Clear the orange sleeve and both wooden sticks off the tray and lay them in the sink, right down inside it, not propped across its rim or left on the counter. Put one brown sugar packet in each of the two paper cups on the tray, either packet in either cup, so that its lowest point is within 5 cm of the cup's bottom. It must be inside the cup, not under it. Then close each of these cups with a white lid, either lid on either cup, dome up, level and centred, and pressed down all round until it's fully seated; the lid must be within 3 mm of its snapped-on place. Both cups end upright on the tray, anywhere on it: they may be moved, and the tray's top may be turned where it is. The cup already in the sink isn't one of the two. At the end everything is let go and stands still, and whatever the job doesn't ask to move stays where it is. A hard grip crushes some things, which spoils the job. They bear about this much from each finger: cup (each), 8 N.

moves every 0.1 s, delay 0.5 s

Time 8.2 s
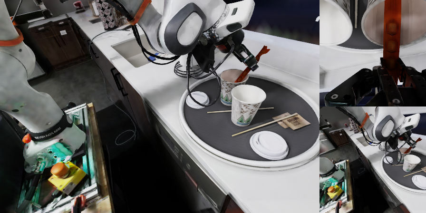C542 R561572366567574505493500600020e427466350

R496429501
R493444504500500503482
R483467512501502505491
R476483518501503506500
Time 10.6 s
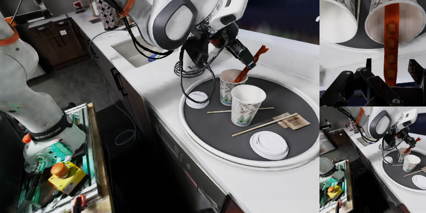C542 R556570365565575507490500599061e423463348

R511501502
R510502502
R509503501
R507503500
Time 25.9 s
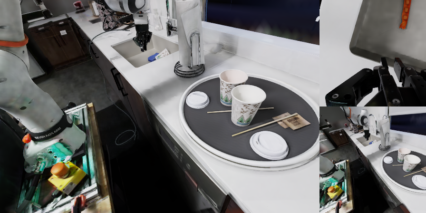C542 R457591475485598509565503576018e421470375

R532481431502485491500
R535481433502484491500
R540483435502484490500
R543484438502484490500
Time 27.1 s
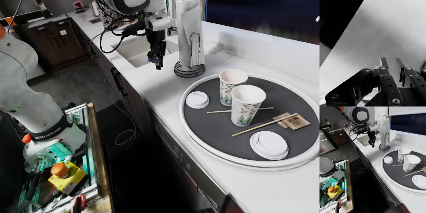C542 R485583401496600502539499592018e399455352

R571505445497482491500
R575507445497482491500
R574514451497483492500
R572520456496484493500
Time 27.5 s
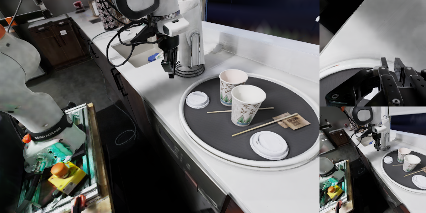C542 R498583379502600501529498596018e401455349

R562527472497486494500
R553532485497488495500
R543530498498490495500
R537525505498491496500
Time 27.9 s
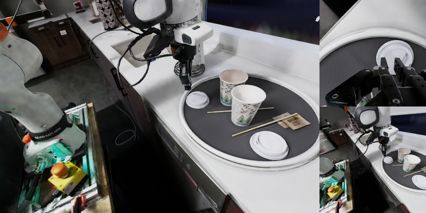C542 R511584360508600501519498598018e407456346

R532514507498492496500
R530505507498492496500
R528500507498493495500
R527498507498493495500
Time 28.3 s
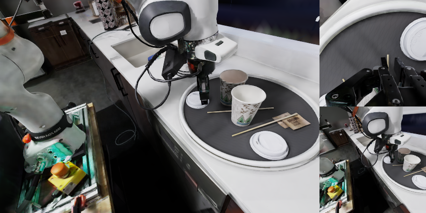C542 R520593350510600500513499599018e417460344

R526498507498493495500
R525499507498493496500
R522500507499494497500
R516501507499496498500
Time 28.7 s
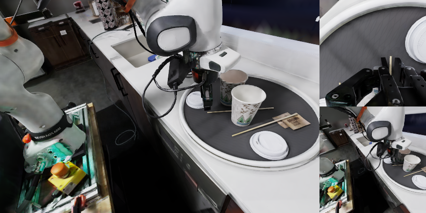C542 R522597350509600500513499599018e422462343

R509502505
R503501503
hold
R498498499
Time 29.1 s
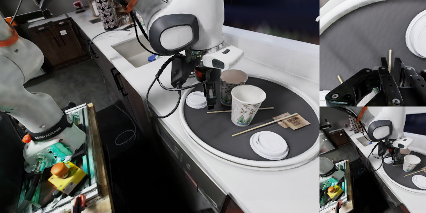C542 R526596350512599499509500600018e423463343

R497498499
R497498499
R497498499
R497498499
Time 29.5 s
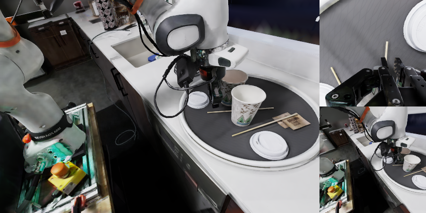C542 R529597352513599499506501600018e425464344

R497498499
R497498499
R497498499
R497498499
R497499499
R497499499
R497500499
R498500500
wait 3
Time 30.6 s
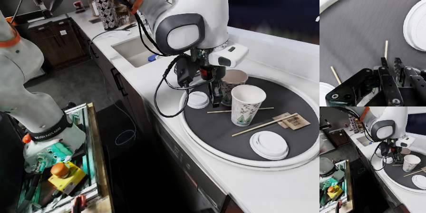C542 R529596352514599499506500600018e425464344

hold
R501508500
R501514500
R502518500
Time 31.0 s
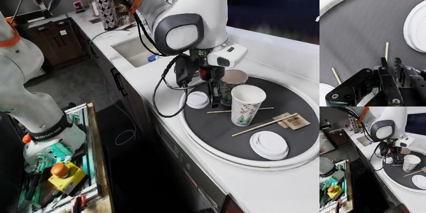C542 R528596352513599499507501600018e425464344

R504521500
R506521499
R507520499
R507517499
R507514498
R507512498
R508511498
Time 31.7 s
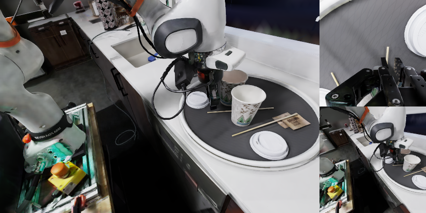C542 R527600352513599499507501600018e426465344

R508511498
R508511498
R508511498
R508510498
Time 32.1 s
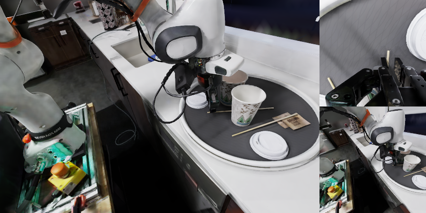C542 R527603352513599499507500600018e428466343

R508509498
R508508498
R508507498
R507506499
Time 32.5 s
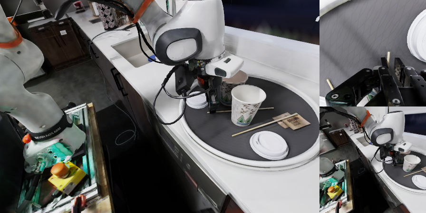C542 R527604352513599499507500600018e429466343

R507504500
R505503501
R503503501
R500503501
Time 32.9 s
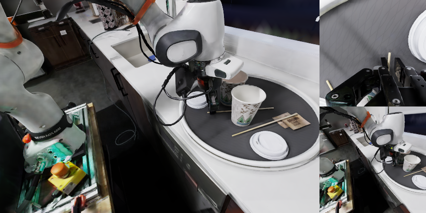C542 R527605351513599499507500600018e429467343

R499503501
R498503500
R498503500
R498503500
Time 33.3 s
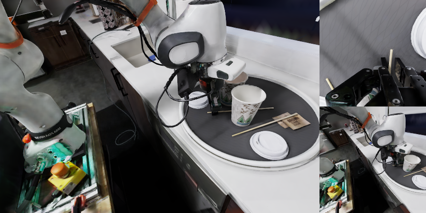C542 R529605351514599499507500600018e430468343

R498503500
R498501500
R498499500
R498499500
R498499500
R498499500501500501481
R498499500501500501481
R497499500501500501484
R497499500501500501493
R497499500
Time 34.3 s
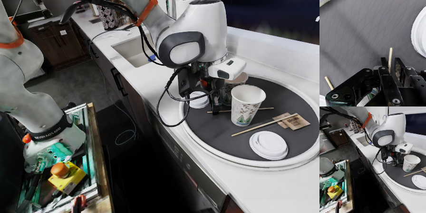C542 R529605352514599499507501600018e431468344

R497499500
R497499500
R497499500
R497499500
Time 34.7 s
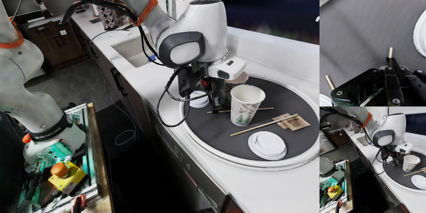C542 R529605351514599499507501600002e431468344

R497499500
R497499501
R498499501
R498499501
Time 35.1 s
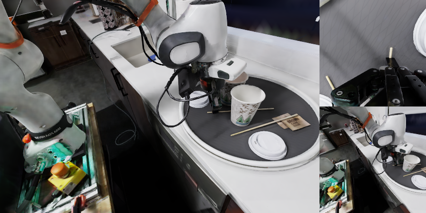C542 R529605351514599499507500600002e431468343

R498499501
hold
hold
hold
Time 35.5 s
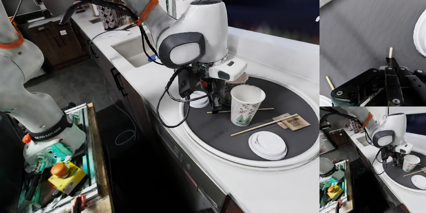C542 R529605351513599499507500600002e431468343

R498490502
R496481504
R484476505
R473473506
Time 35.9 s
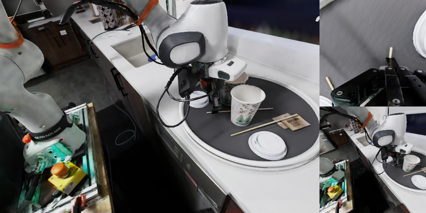C542 R529605351513599499507500600002e430467343

R454474505
R439476506
R430477506
R427476506499500496497
R428475507499500495497
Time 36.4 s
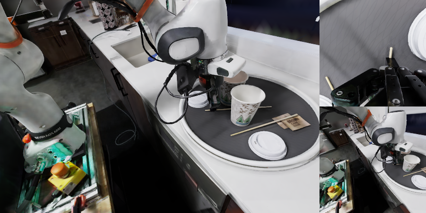C542 R526602353512599500506499600002e426465344

R429475507500501494497
R432475514500501494497
R436474520500500493497
R444474535499499493497
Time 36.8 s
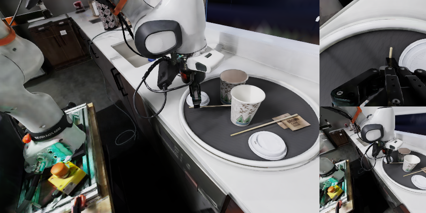C542 R508598354509600499506500600002e413459345

R450474548499498493497
R454474562498497494497
R457474570498497495497
R458475574498497495497
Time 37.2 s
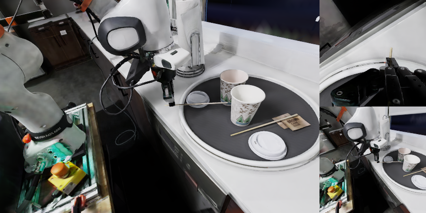C542 R487594357508600499504501600002e394454346

R460476576498496495497
R461478576499496495497
R461480577499496495497
R463482580499496496497
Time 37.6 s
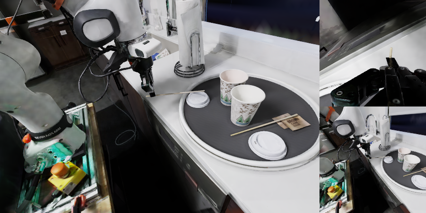C542 R471590373510599497499503600002e377453347

R464482583499496496497
R467485587500496497497
R469488591500496498497
R479493596500496499497
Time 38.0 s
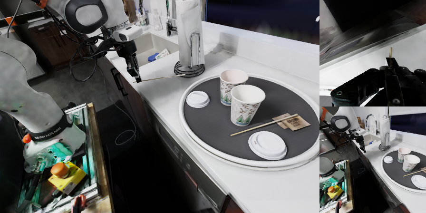C542 R456586394512599495493506600002e367455347

R489498600500495500497
R505503603500495500497
R516507605500495502497
R528512607501496503497
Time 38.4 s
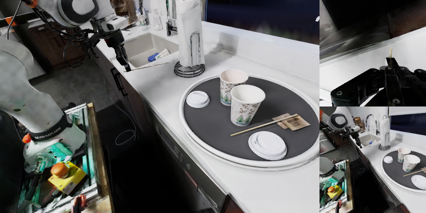C542 R443583415516598492487510599002e366455349

R534515609503497505497
R542520608503498505497
R545524605502498505497
R547527602501498504497
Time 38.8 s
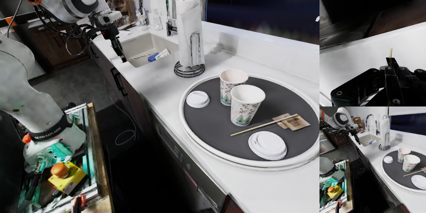C542 R438583439521597488479516596002e381456357

R548529600500498502497
R546536593500498500497
R545543586499497499497
R540556572499497499497
